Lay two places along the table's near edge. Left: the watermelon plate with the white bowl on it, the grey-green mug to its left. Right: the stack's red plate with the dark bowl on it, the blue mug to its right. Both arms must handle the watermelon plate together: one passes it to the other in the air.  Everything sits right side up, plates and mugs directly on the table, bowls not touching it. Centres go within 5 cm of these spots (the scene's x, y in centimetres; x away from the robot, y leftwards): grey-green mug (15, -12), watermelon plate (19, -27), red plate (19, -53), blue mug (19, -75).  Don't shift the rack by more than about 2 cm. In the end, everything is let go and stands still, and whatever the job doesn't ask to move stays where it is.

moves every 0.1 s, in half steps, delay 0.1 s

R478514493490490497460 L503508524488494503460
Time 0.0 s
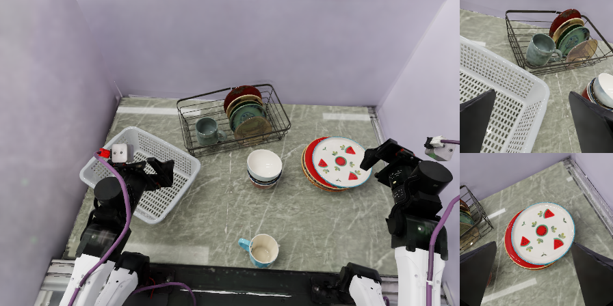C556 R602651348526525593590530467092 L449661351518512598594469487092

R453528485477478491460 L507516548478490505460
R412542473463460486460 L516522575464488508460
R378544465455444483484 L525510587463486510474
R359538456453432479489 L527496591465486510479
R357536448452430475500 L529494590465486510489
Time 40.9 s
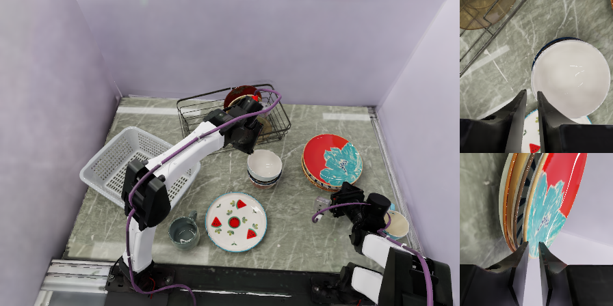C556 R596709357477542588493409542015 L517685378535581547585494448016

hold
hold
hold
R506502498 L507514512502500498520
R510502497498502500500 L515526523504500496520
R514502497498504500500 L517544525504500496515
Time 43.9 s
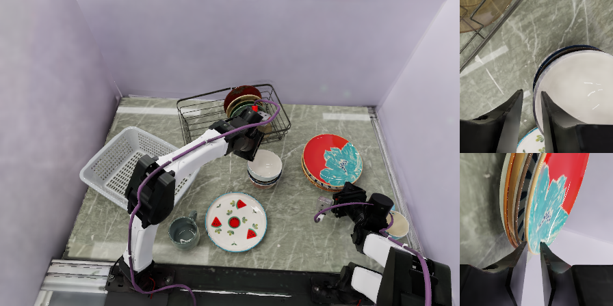C556 R598709357478543588494410543023 L518698380535581547586493449016

R502502498 L498494502502500500495
R502502500 L498496502502500502495
L498494502502500500495
R500504498 L500462502508500496495
R496504498498500502500 L502430504513500489495
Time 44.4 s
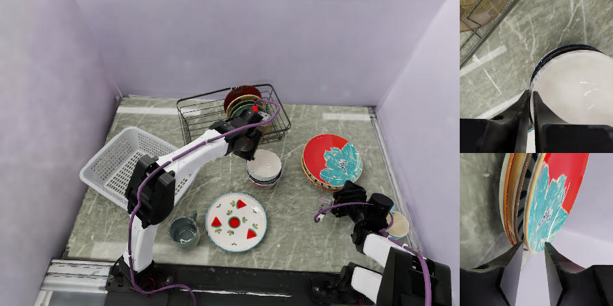C556 R598709357478543588494410543028 L519698380535581547585492449007

R488504499498498502500 L499382490523506479495
R482506499498494502500 L499340480532510470495
R478504501498492502500 L481370445528518470495
R478504501498492502500 L469422418523524477495
R476504505498492502500 L458492392511530487495
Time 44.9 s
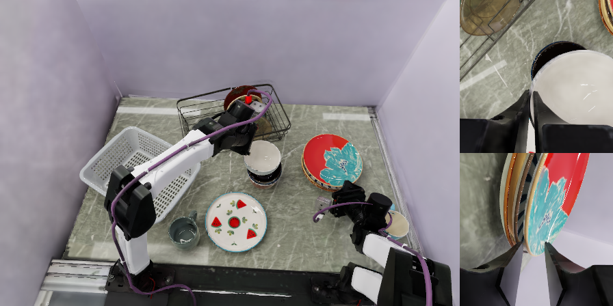C556 R597709357477543587494410543028 L514680375543572555584491446007

R476504509500492502500 L455534380504534494495
R484504507 L459546378504536494495
R492502506 L463542378507536490495
R494502502 L479546405511532485495
R494502502 L494558430513526483495
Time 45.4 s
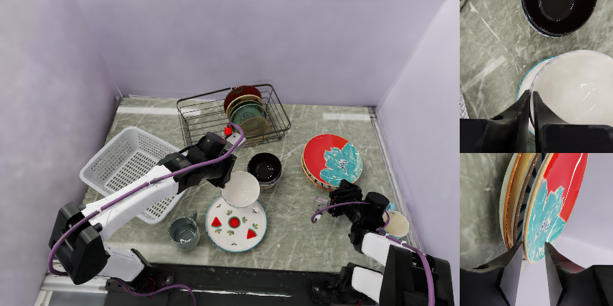C556 R594709358475543587492410542028 L498687350550573547576491435007

R494502502 L512578467509520485495
R494502502 L521596487505514490495
R494502502 L528574500505512490494
R496502500 L533548508505510488495
L535526510507510488494
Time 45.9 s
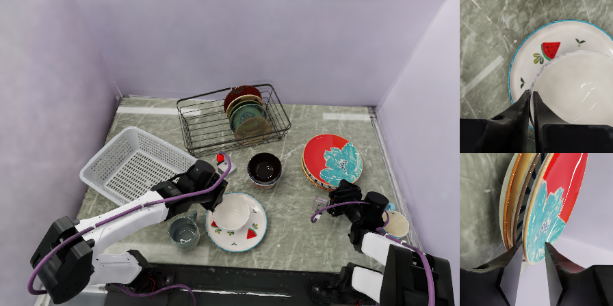C556 R594709358474543587492410542028 L494704341553573545572491431007

L533516510507510488495
L528522504503510490494
L524528501502510494494
L516528497498508498494
L510526493498508500495
